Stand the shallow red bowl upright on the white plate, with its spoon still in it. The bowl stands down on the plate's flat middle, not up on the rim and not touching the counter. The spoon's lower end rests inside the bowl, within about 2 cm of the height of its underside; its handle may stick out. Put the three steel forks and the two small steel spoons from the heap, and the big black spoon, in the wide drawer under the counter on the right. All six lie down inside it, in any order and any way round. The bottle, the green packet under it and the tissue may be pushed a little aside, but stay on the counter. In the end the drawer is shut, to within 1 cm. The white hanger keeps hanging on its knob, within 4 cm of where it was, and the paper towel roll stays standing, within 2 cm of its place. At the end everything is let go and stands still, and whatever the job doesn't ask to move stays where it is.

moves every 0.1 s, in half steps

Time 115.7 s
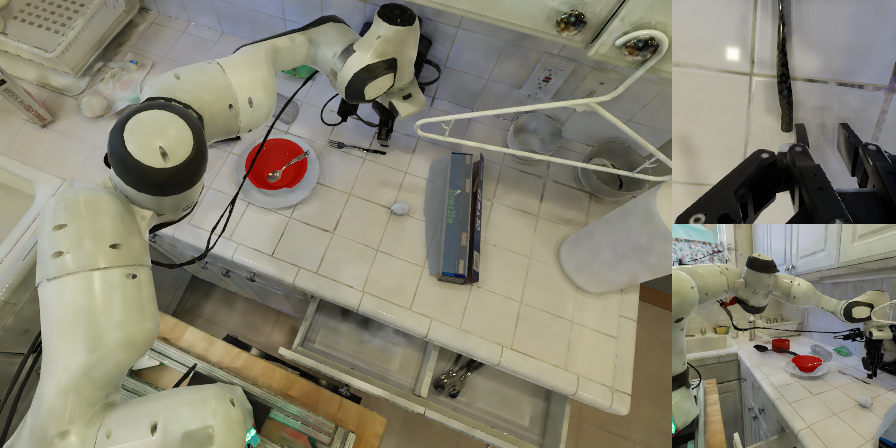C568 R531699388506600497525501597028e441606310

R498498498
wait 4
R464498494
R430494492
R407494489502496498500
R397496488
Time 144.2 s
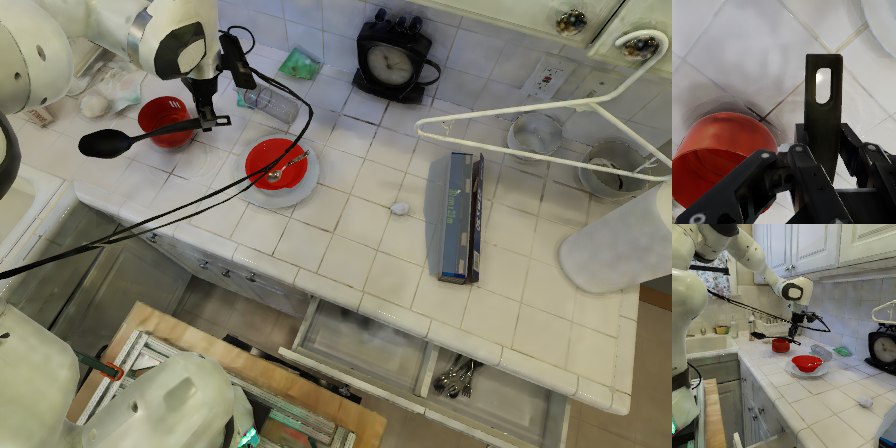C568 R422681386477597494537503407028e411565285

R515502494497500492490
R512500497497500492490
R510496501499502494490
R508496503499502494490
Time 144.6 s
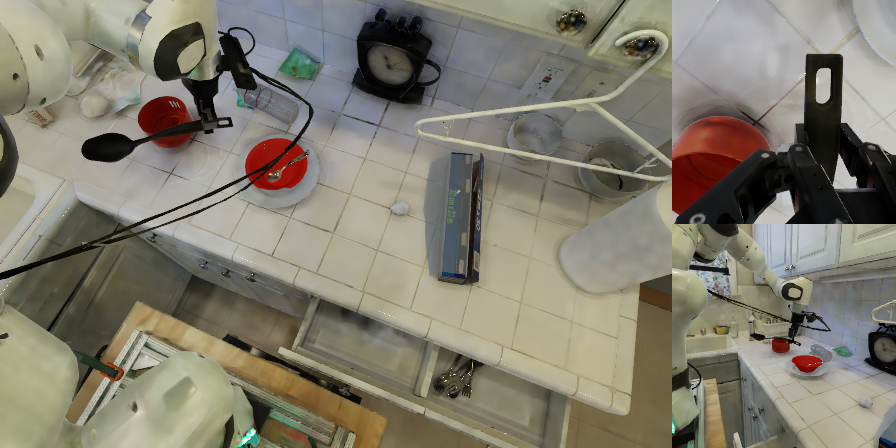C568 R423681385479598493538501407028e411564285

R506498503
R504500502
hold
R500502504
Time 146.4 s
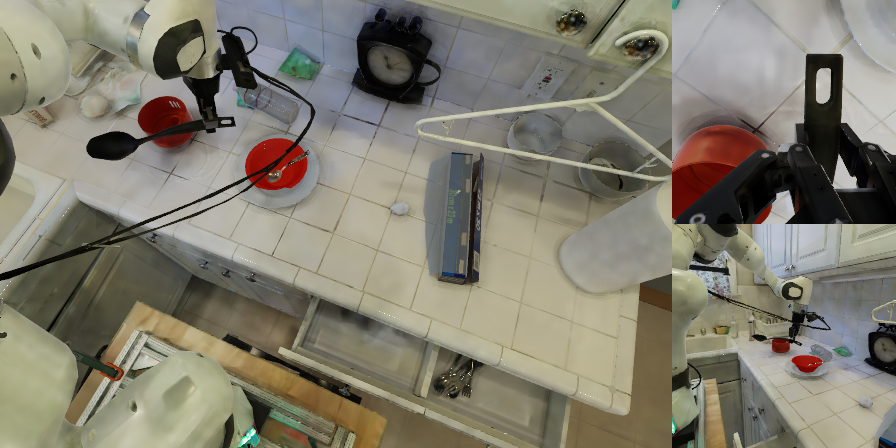C568 R426681385482598493531498405028e411564284

R603480413502588504490
R609466396505600507490
R600462387507604509490
R588466383507606511490
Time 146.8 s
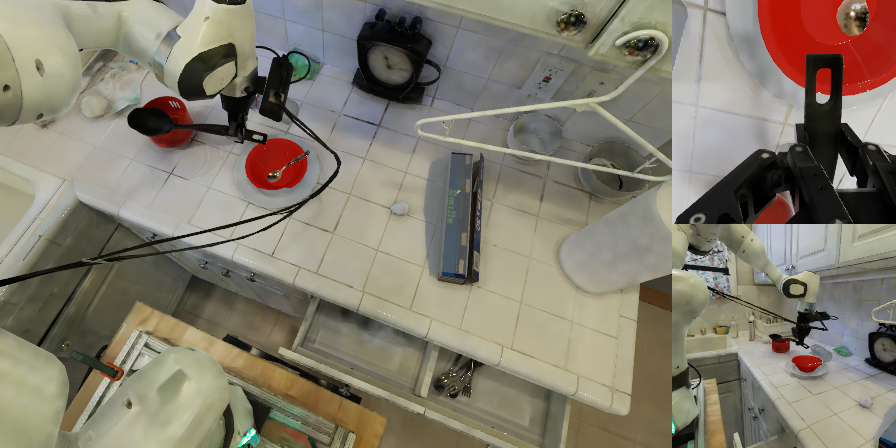C568 R447677374483599502483499402028e412557278

R582478387507606513490
R581490393507606511490
R584500401507606509490
R585506407507606507490
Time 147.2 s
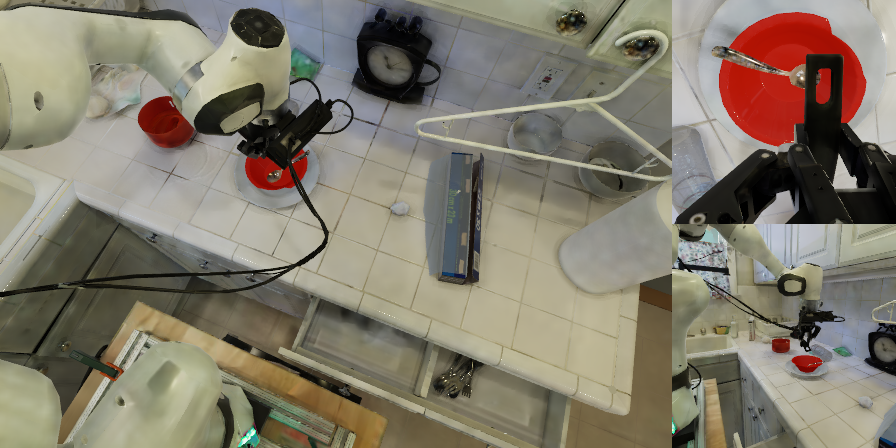C568 R463673362486598513434501425028e415549269

R587510413505604507490
R588512416504604504490
R592514418504604504490
R596514418504606502490
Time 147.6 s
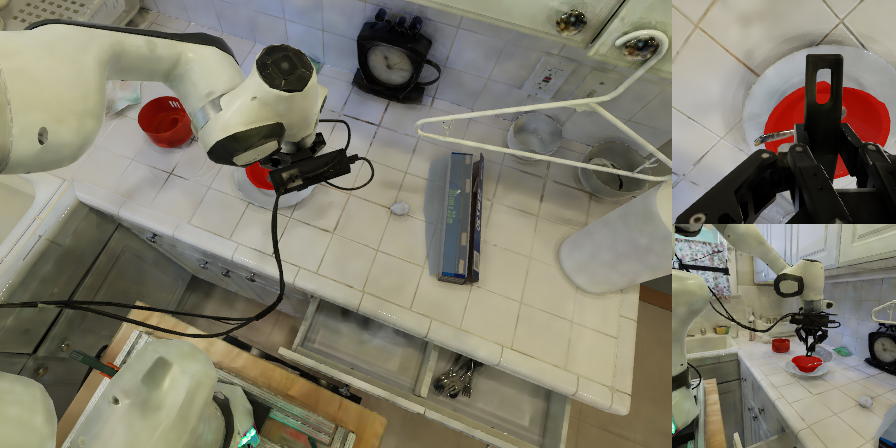C568 R478672352492598521405499469028e416547266

R604516415502606500490
R613516410500606496490
R627516398498604496490
R638516385497604494490
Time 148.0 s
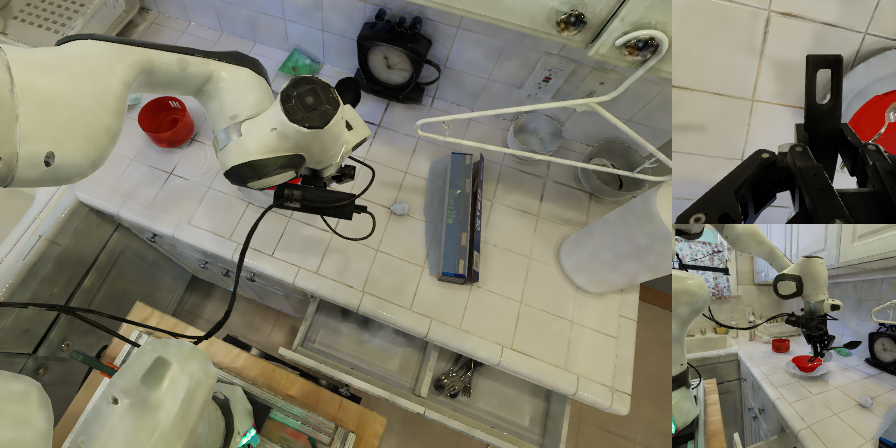C568 R494672342502597523402497521028e414548267

R648518370497594494490
R653518361497584494490
R646516350496574496490
R637516343496566496490
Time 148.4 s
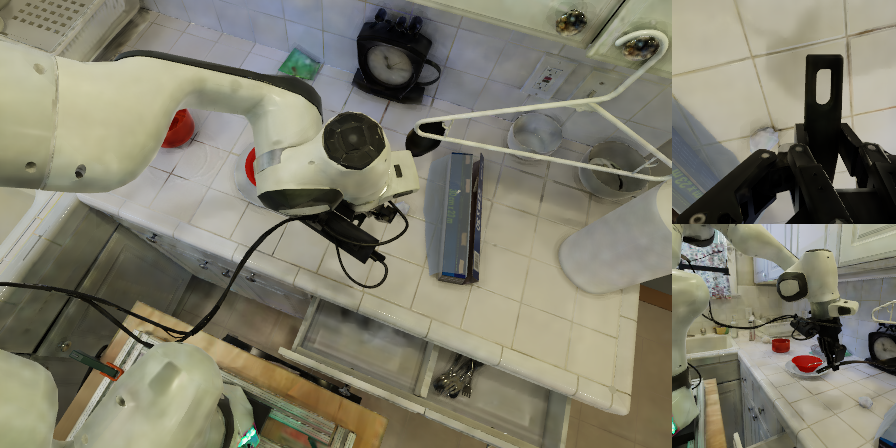C568 R517673325512597519419498559028e416551272

R620514337498560498490
R606516333498556498490
R594516330498554500490
R588516329498552500490
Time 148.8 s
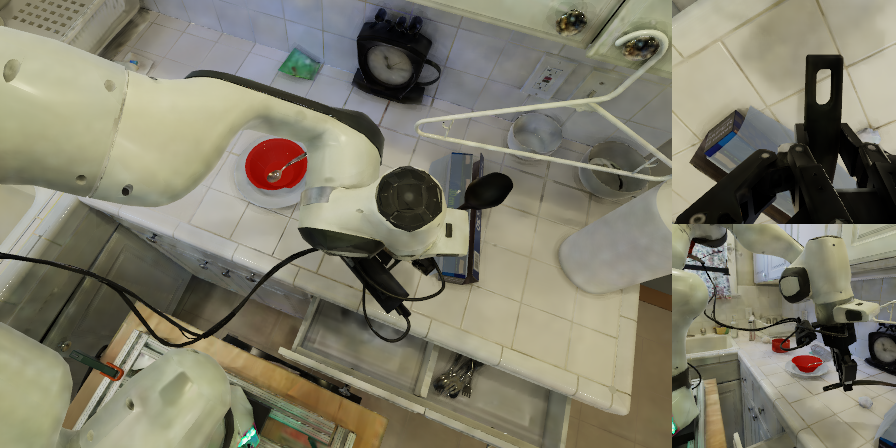C568 R535673303517598515439499579028e424551277

R586516329498552500490
R584516329498552500490
R583506336498552504490
R582496344499554508490
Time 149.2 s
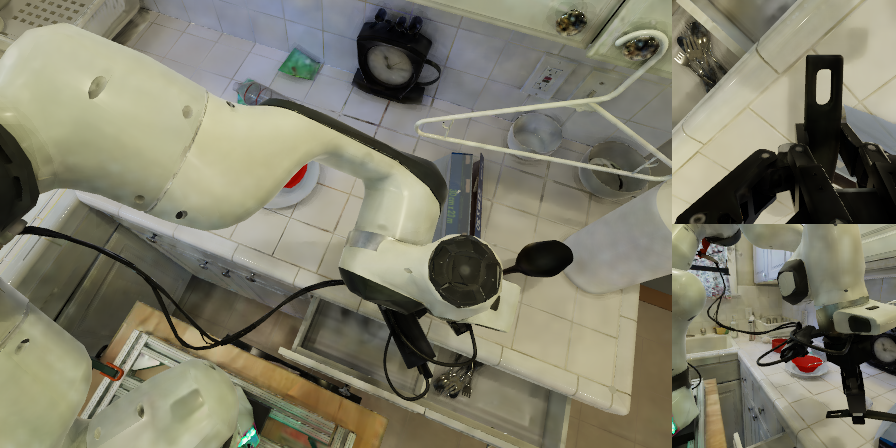C568 R549672279519598510462498592028e435552280

R577484358496556516490
R576474368495556522490e594522527
R558482368492554533490
R542496364489552541490
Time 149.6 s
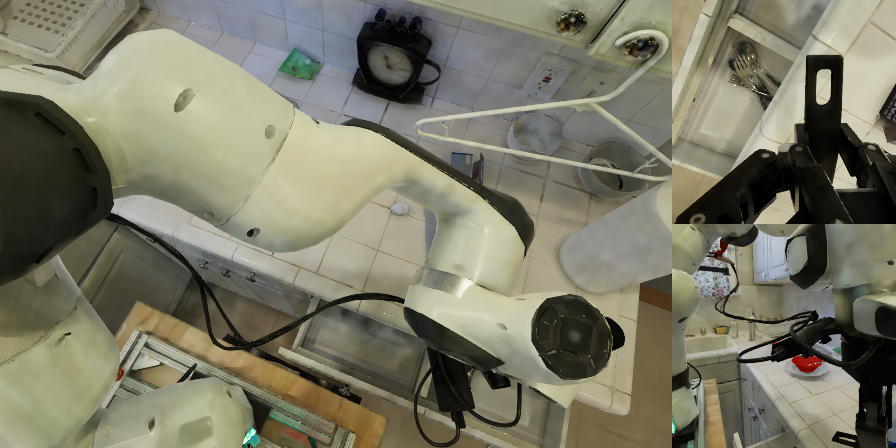C568 R560667260510599505489496599028e449554283

R515528367484542549490
R496558375482534554490
R484588397481522556490
R480604415482514554490
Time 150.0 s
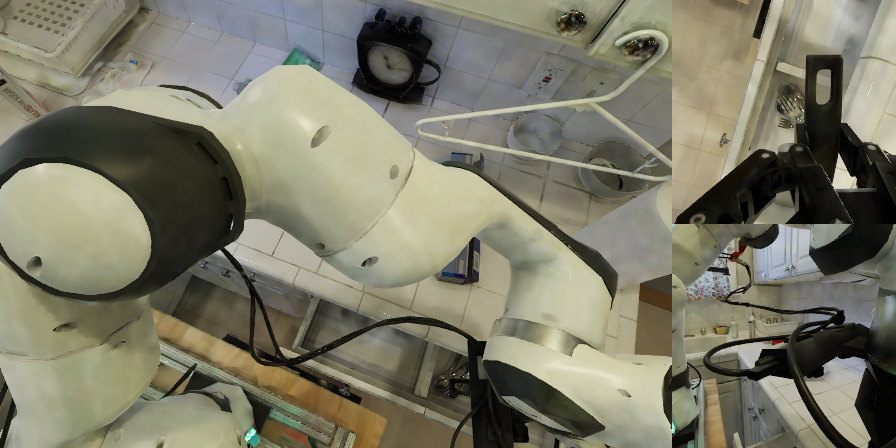C568 R561673243484599500506501600028e469559283

R487614440487504547490
R493618455491496539490
R503618470499488528490
R512614481508482519490
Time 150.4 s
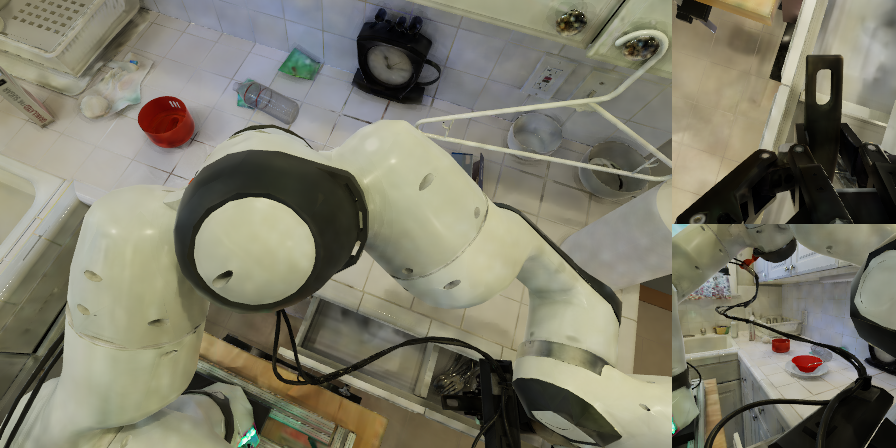C568 R560687237467594497506505600028e485569283

R523608493517478510490
R530602503526476501490
R537596510533474492490
R543592515536472484490
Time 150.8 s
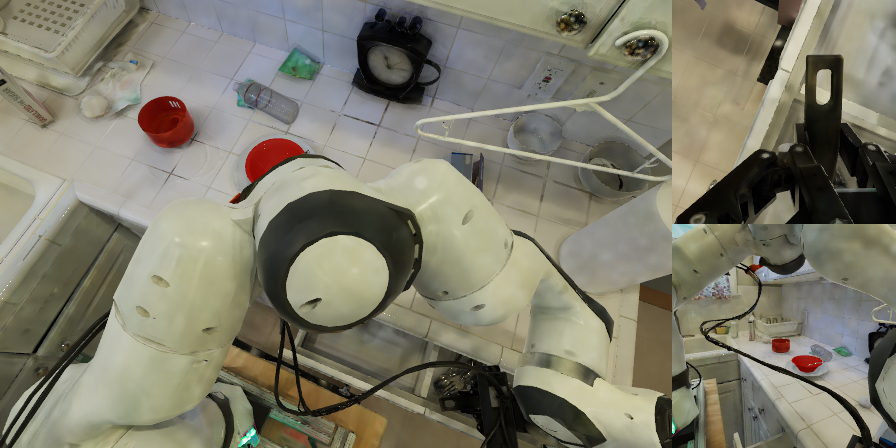C568 R563704237463593503495495600028e496578280

R542588519537470476490
R542586521535468472490
R535582524536466470490
R531580526534466468490
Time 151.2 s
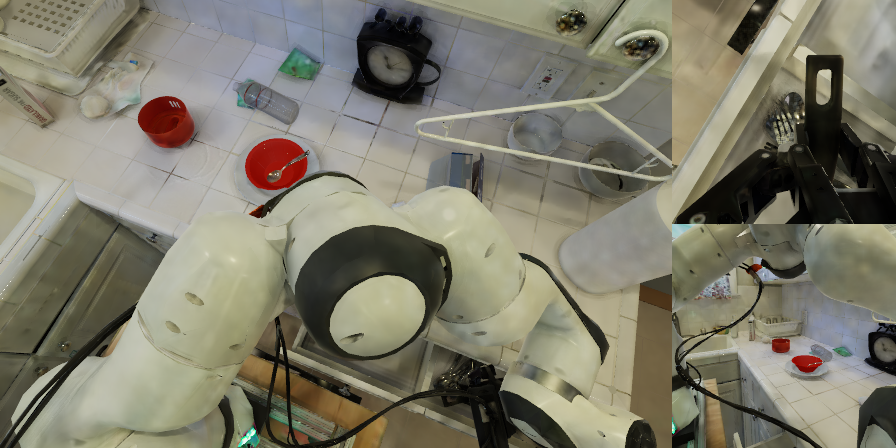C568 R568716241473595515479479595028e501582276

R525580525530466465490
R521578525528466465490
R513576524524466467490
R506574521520466466490
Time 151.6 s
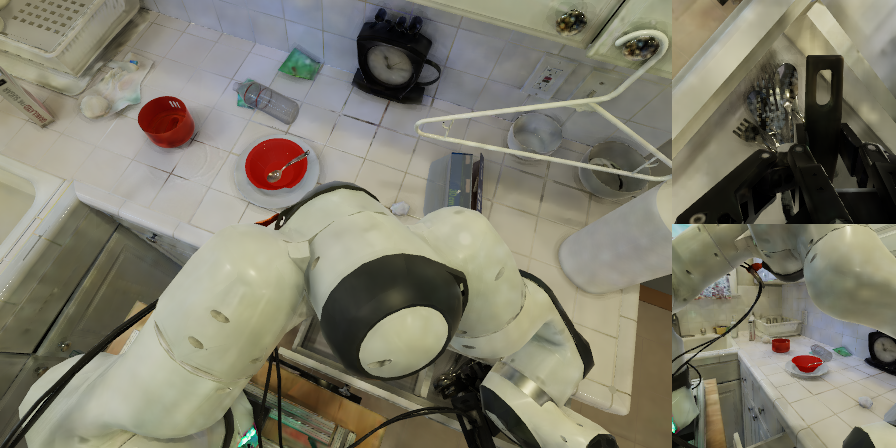C568 R571727246483595526461470587028e505585274

R502572520518466466490
R500570518516468468490
R496562514511472471490e515526496
R497554508509474473490e512524497
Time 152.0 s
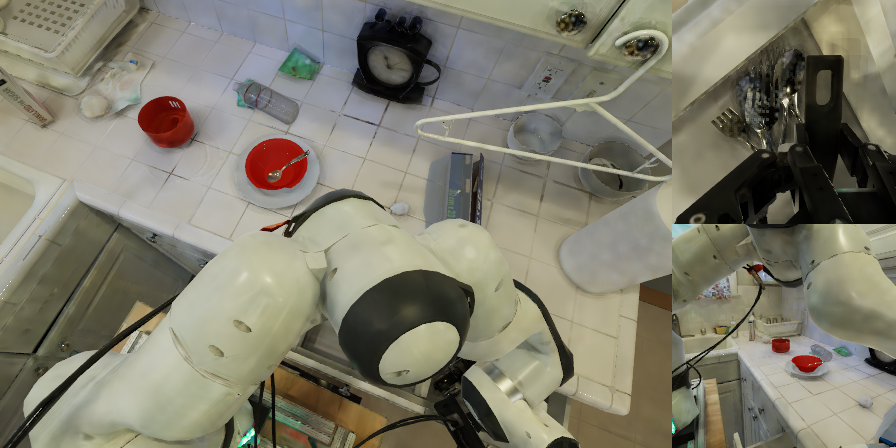C568 R570736250491594533445468577028e507589273

R502540502505480478490
R502530498502486482490
R505518494500492486490
R505512493499494488490
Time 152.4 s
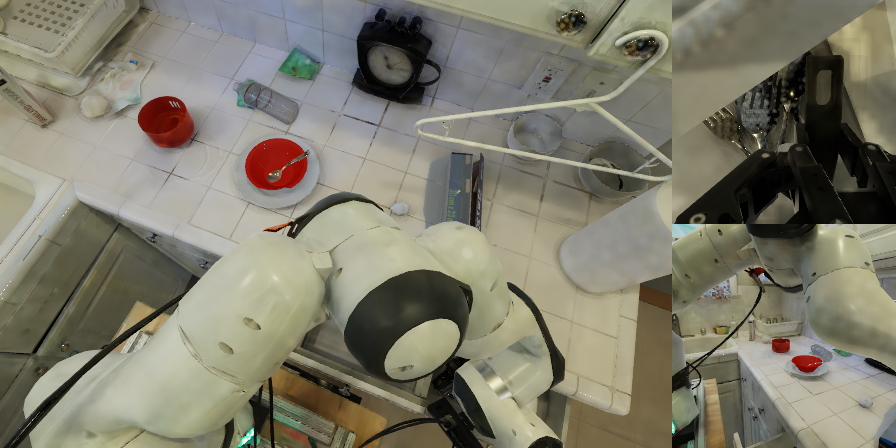C568 R570740252493594535438469572028e508591273

R505508491499496490490
R505506491499498492490
R503506490499498492490
R501506490497498492490
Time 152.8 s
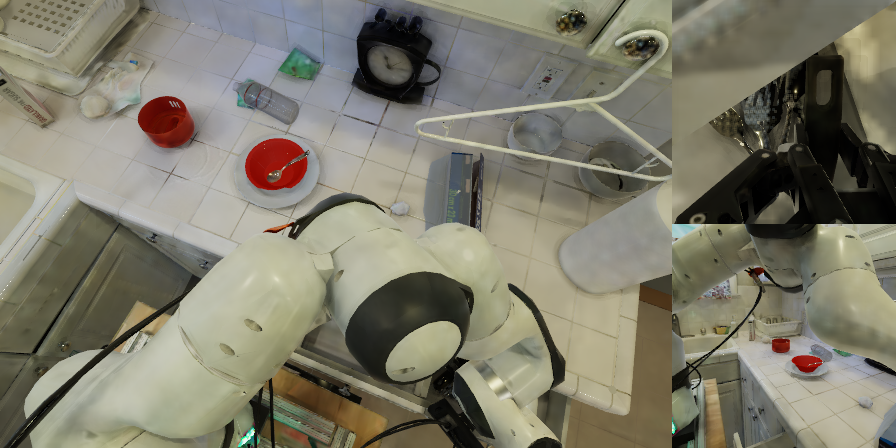C568 R571740251495594535437470571028e508592273

R499506492499500494490
R497502494
R496498498
R496496498
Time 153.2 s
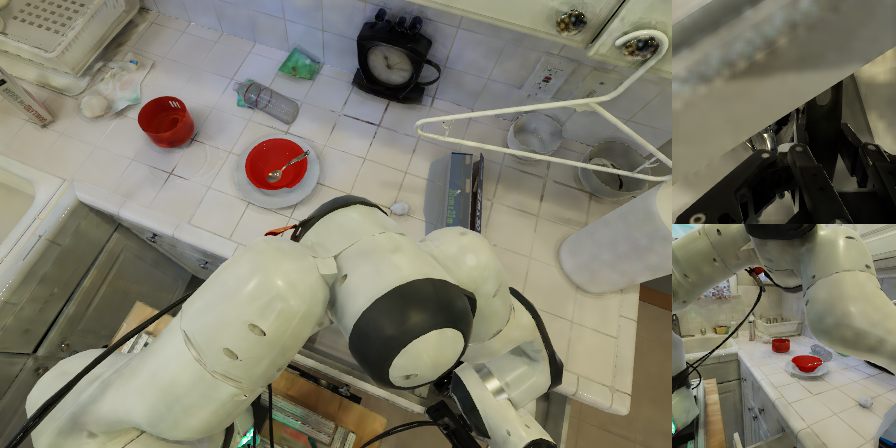C568 R571742250497594534436472572028e509592272

R496494500
R496494502
R496494504
R498494504
R498494504
